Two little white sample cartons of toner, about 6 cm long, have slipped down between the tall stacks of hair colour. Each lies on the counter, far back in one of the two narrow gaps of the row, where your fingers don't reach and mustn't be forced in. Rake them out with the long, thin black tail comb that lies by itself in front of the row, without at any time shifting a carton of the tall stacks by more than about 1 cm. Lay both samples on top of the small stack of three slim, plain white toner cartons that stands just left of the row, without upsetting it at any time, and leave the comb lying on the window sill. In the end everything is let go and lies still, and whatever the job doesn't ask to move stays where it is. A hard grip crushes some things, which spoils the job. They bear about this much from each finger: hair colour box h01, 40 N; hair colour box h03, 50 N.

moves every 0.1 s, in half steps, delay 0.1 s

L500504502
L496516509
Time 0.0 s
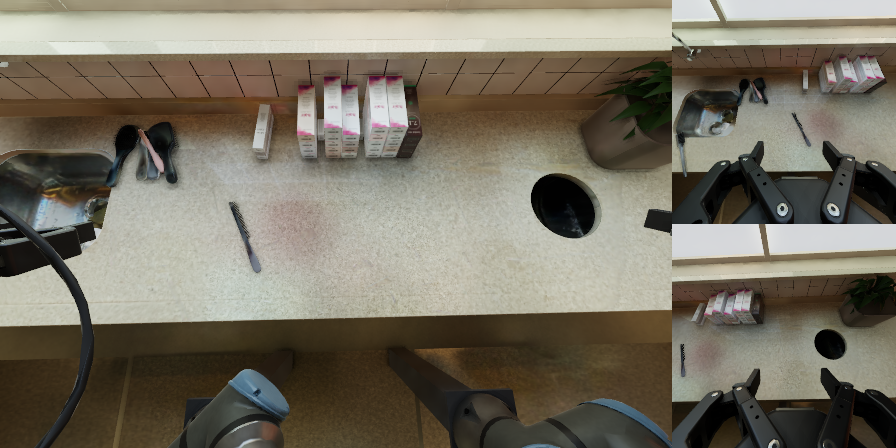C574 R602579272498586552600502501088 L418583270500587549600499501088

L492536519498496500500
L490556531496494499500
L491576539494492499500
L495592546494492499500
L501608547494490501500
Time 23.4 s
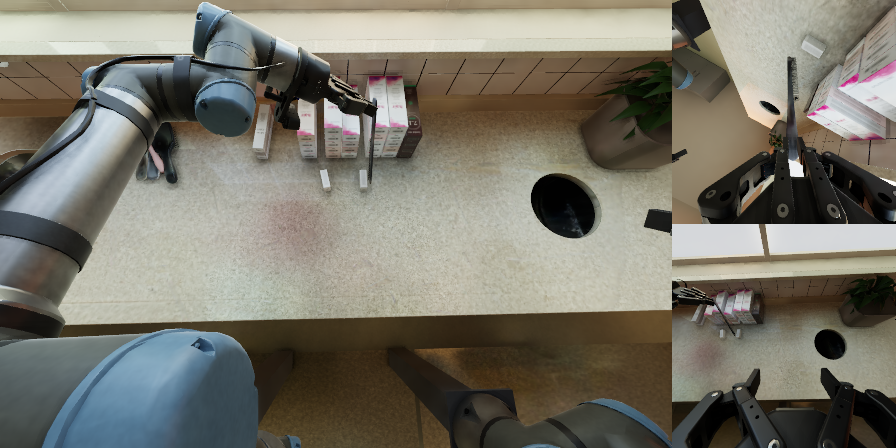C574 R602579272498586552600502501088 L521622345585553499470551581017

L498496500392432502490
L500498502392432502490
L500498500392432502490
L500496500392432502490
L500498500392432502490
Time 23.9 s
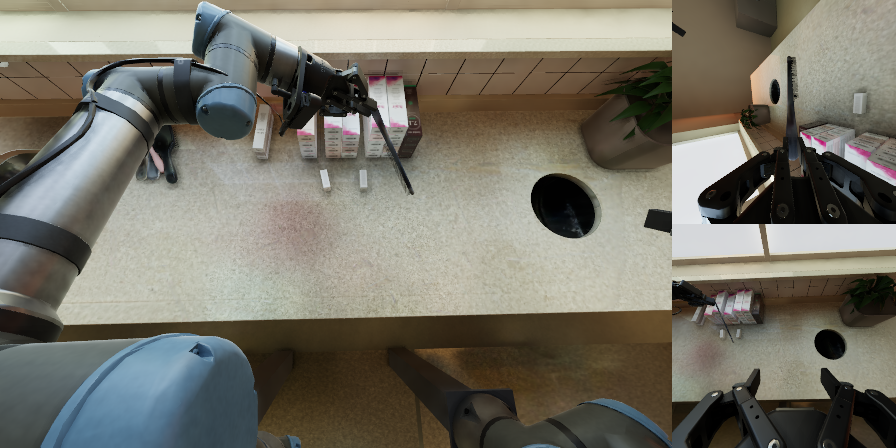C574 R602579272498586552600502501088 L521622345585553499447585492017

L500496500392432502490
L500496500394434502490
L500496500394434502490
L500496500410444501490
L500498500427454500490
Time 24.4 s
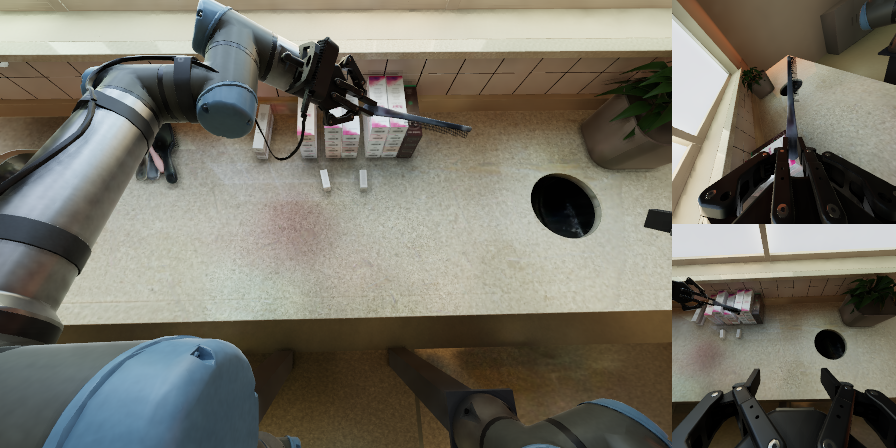C574 R602579272498586552600502501088 L521622345585553499474540412017

L500496500463476501490
L500496502484490501490
hold
hold
hold
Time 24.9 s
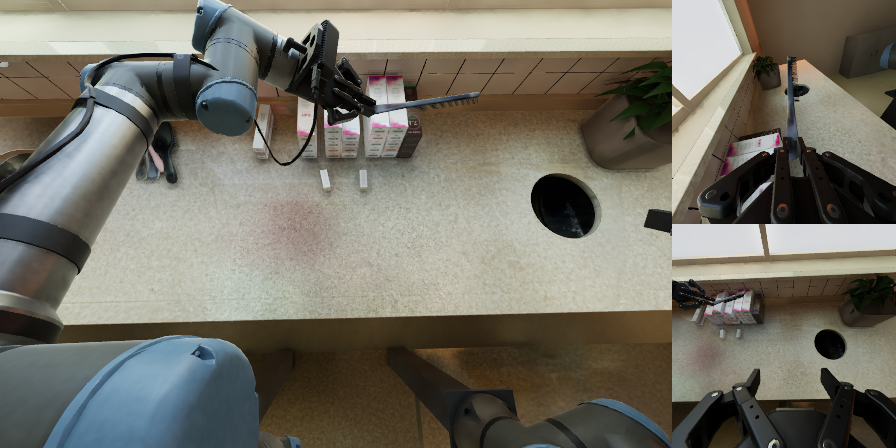C574 R602579272498586552600502501088 L521621345585553498488517402017

hold
L497500507500498502490
L490500531497494507490
L480502563491488517490
L467502596485480524490
L458504614482474529490
L447504626480466531490
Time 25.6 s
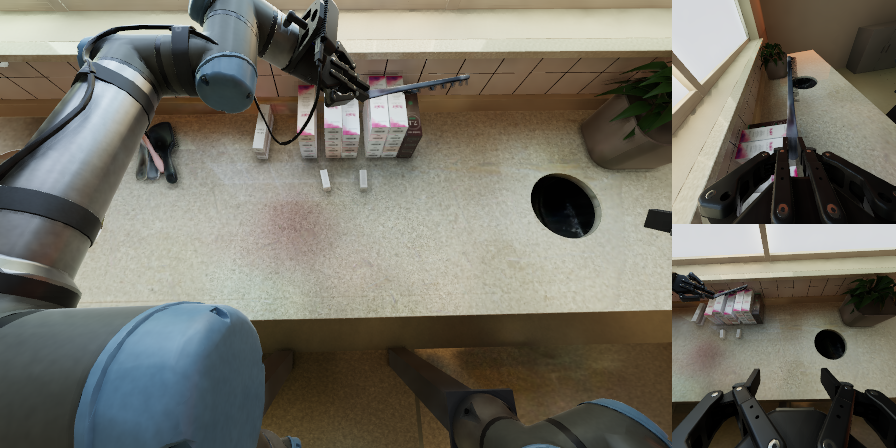C574 R602579272498586552600502501088 L517621357579562502495510401017

L442502632482462531490
L439498629484458532490
L438498621486456530490
L441498605489456526490
L447496586492462521490
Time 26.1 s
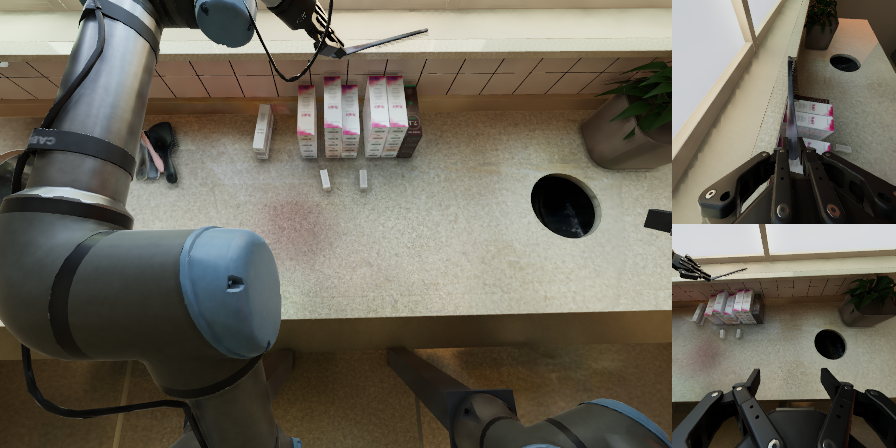C574 R602579272498586552600502501088 L503621386559579515525500403017

L458496561495470515490
L472496537498480510490
L489500514499490504490
L497500504
hold
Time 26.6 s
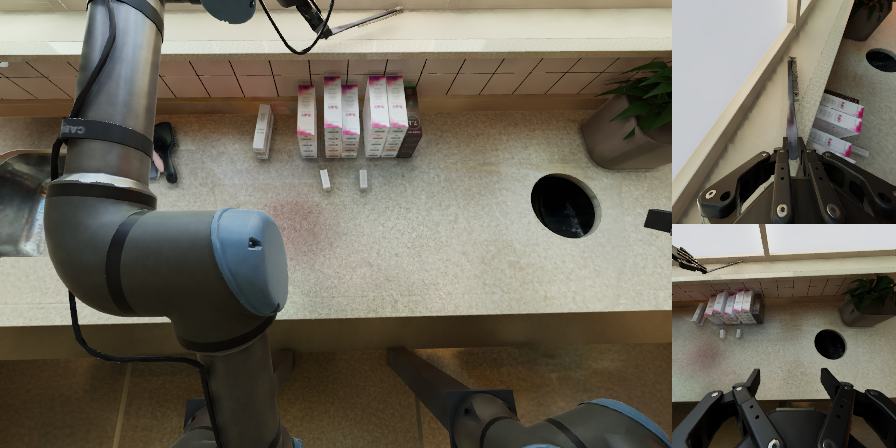C574 R602579272498586552600502501088 L496620396548585522542500409017

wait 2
L500506500
L500508500
L500514500
L500516500
L500518500
L500512500
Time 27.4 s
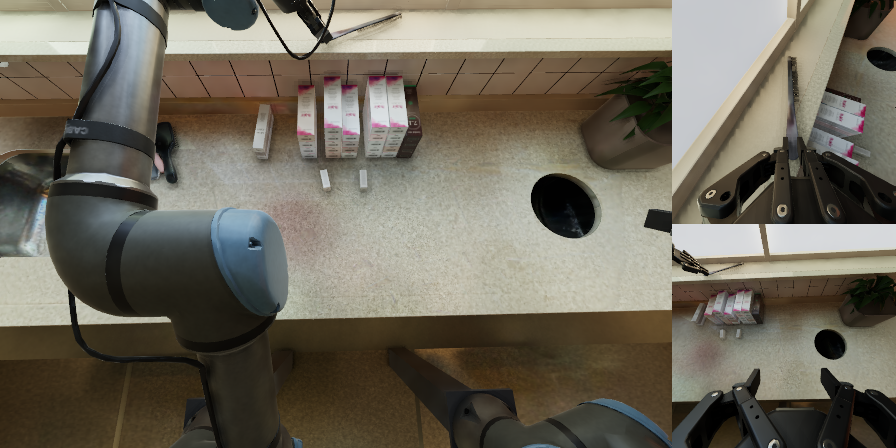C574 R602579272498586552600502501088 L496623396548585522542500409017

L500506500
L500500500
L500498500
L498500500500500500531
L498500500500500500531
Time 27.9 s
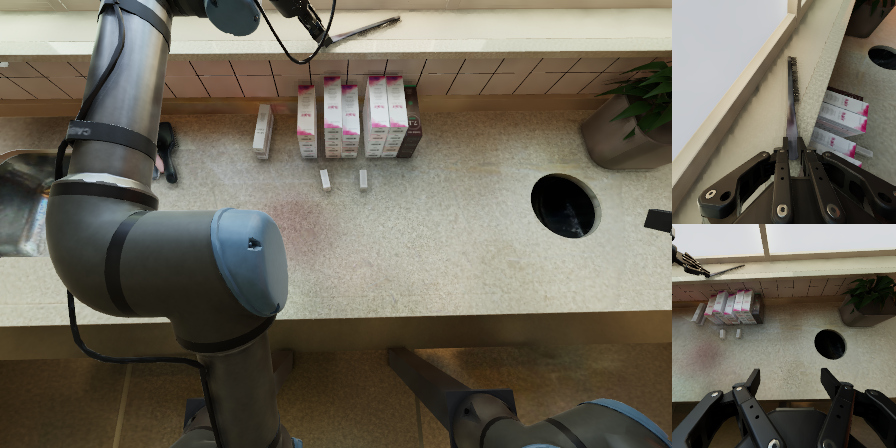C574 R602579272498586552600502501088 L496625396548585522542500409017

L500496500500500500531
L500496500500500500520
L500494500500500500507
L500494500
L500486500
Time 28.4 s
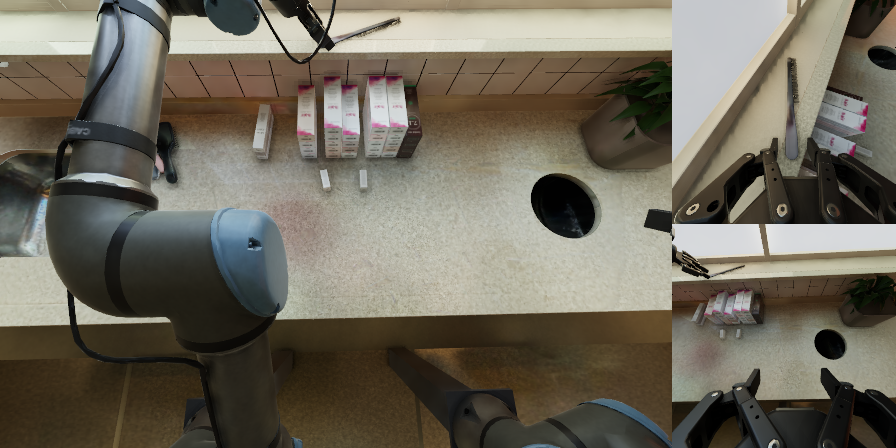C574 R602579272498586552600502501088 L496625396548585522542500409048

L500480500
L500476500
L500476500
L500482500
L500488500
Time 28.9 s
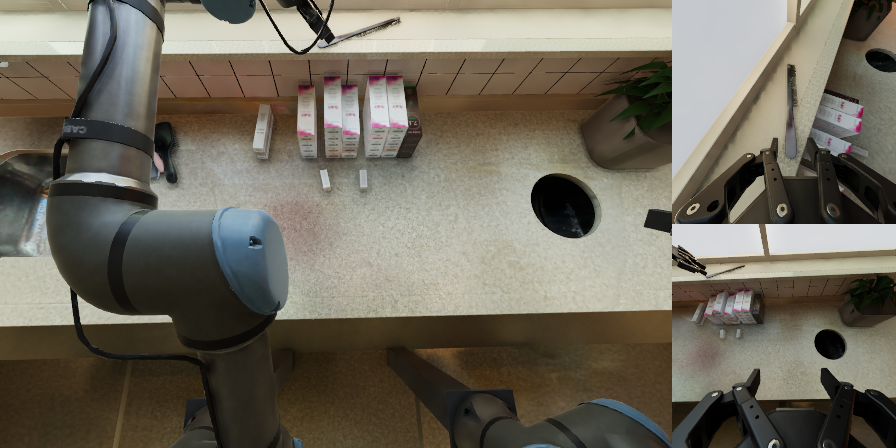C574 R602579272498586552600502501088 L496620396548585522542500409047

L500496502
hold
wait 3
L503500496502502502500
L510502490505508507500
L523506478510518512500
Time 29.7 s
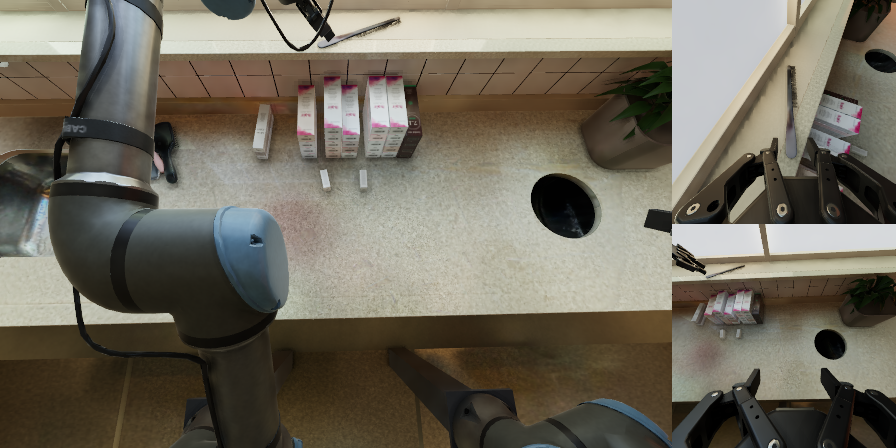C574 R602579272498586552600502501088 L496619396548585522541500409047

L535506464515530517500
L544508451520540522500
L550510440523550527500
L554512429525556529500
L554516419525560531500
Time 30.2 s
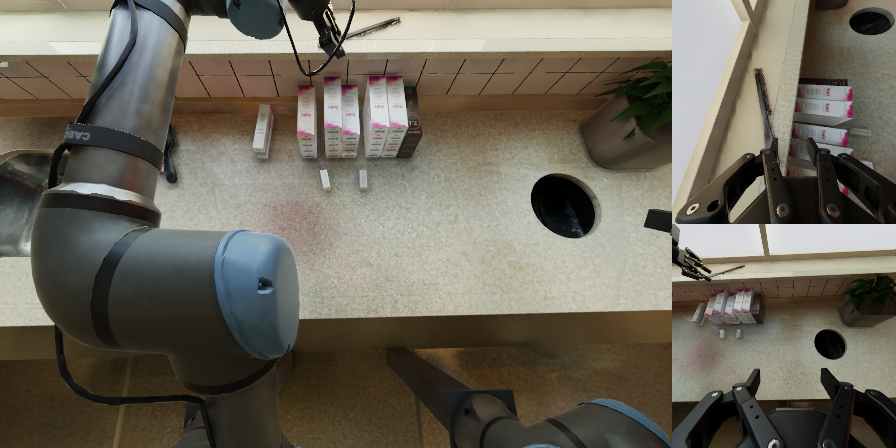C574 R602579272498586552600502501088 L505622387540589521513517402047

L552518408524562533500
L549518402526564535500
L544518398524566535500
L538520397522564535500
L531520400520560532500
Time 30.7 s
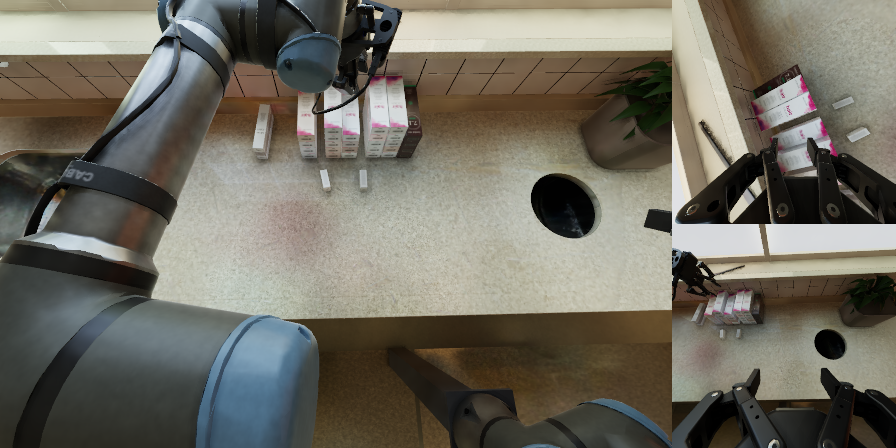C574 R602579272498586552600502501088 L517628364525594522454531417047

L526518405519554530500
L518516414516548525500
L514512427512540523500
L509510445509532518500
L504504466506520511500
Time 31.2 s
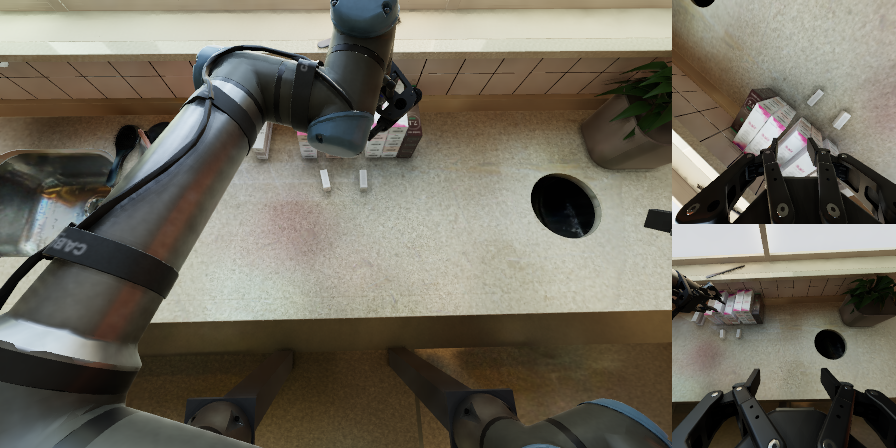C574 R602579272498586552600502501088 L521632347515596525424528441047

L501500484501508504500
L501496494
L502496498
hold
hold
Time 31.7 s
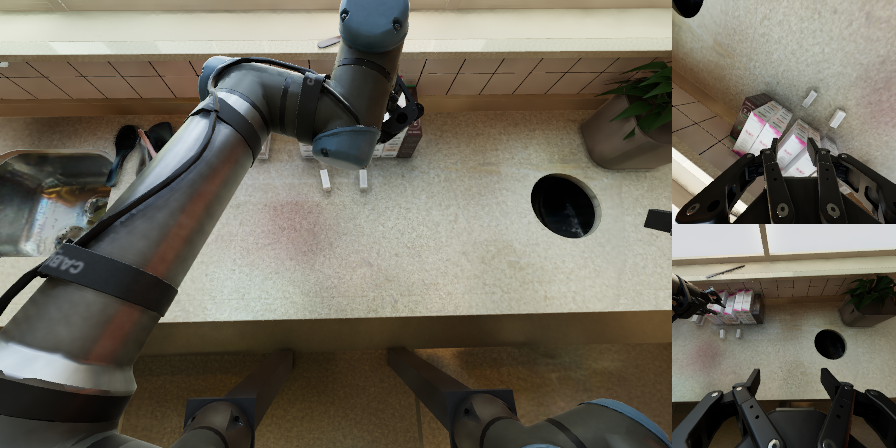C574 R602579272498586552600502501088 L521632343513596526420526446047

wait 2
L500512498502504502500
L503546496504516509500
L506594489509532518500
L508634479511546527500
L507654465512552531500
L502654456510554532500
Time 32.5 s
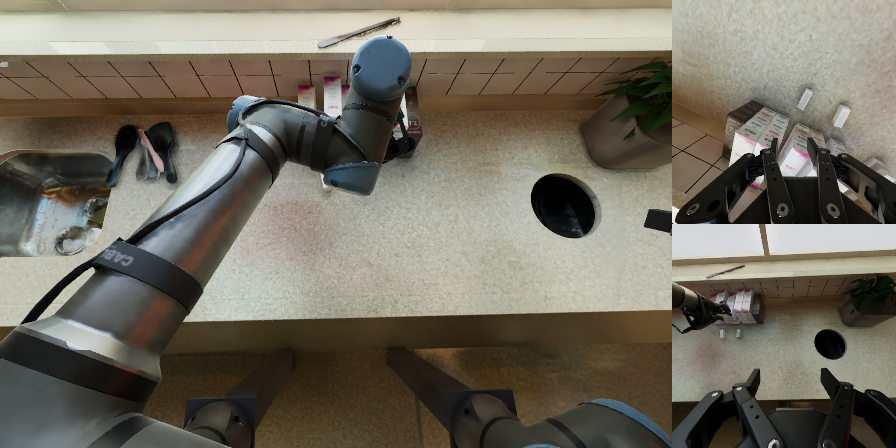C574 R602579272498586552600502501088 L522649341508595529408518465047

L499640451508550530500
L496612455507542526500
L496574467505528517500
L497534483502512509500
L499510496
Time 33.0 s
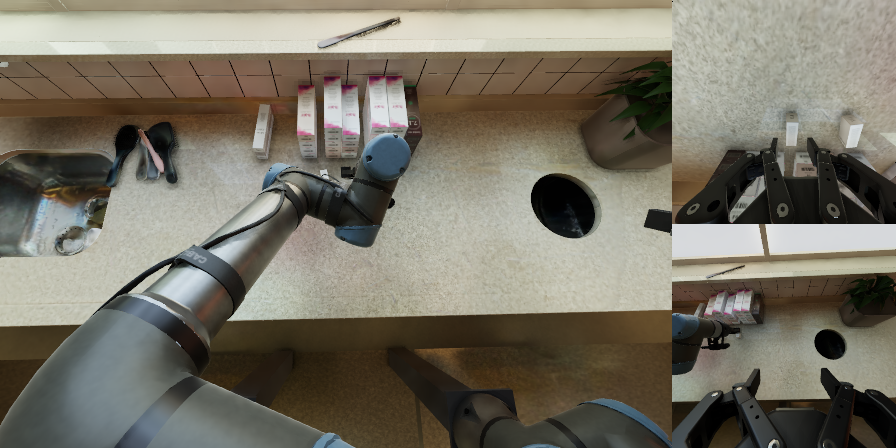C574 R602579272498586552600502501088 L522674332499594534400501496047

hold
hold
hold
L498508500
L500512502
L499522504
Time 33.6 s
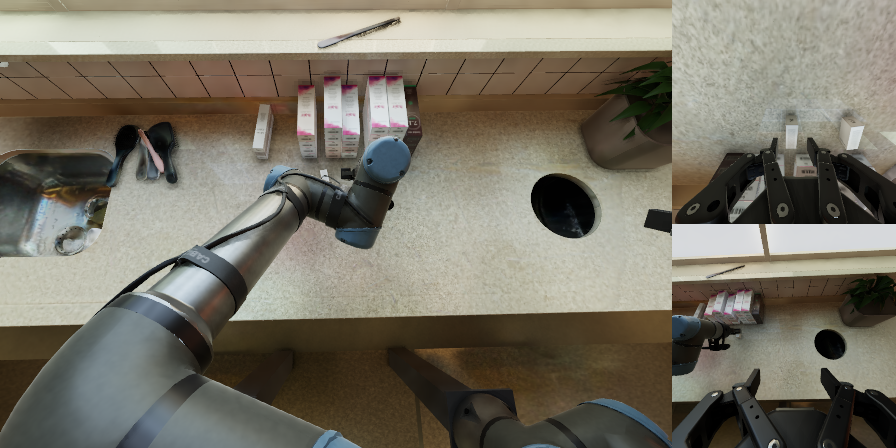C574 R602579272498586552600502501088 L522675332499594534400500497047

L501526506
L499520506
L499518506500502500485
L498518508500502500485
L499518506498500500486
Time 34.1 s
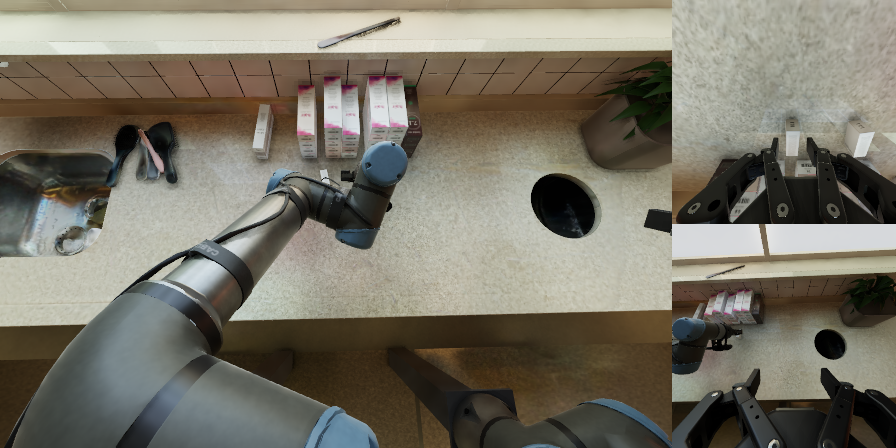C574 R602579272498586552600502501088 L522680333499594534400500497039

L499512506
L499508504
L499508504500500498485
L500504502500500498485
L500502502500500500487
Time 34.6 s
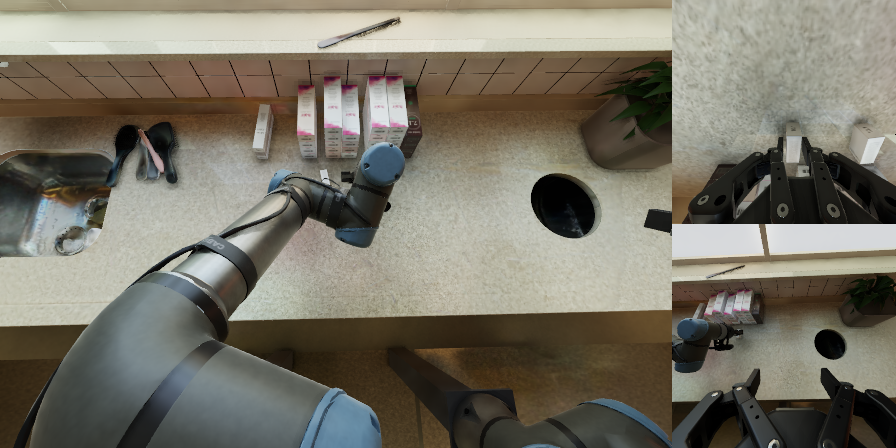C574 R602579272498586552600502501088 L522683334499594534400500497025

hold
L498498498
L499496496
L499488494
L500480492
